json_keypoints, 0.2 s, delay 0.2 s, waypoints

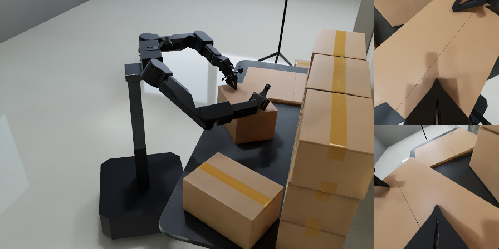R 703 -242 210, 39 73 -57, 73 -61 -29, 0. L 611 -52 211, 35 -49 -80, -75 -65 7, 0. Base. Camera -18 -1955 1297, 14 81 -56, 99 -17 0
{"right": {"points": [656.3, -328.9, 278.2, 695.3, -235.5, 212.8, 710.0, -247.8, 207.1]}, "left": {"points": [569.1, 7.4, 306.6, 603.8, -58.1, 211.8, 618.9, -45.1, 210.4]}, "base": [0.0, 0.0, 0.000]}

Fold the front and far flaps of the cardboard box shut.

{"right": {"points": [655.8, -359.6, 295.0, 701.7, -266.1, 234.5, 713.1, -279.8, 225.4]}, "left": {"points": [573.3, 35.6, 317.1, 609.0, -28.7, 221.7, 623.9, -15.4, 220.4]}}
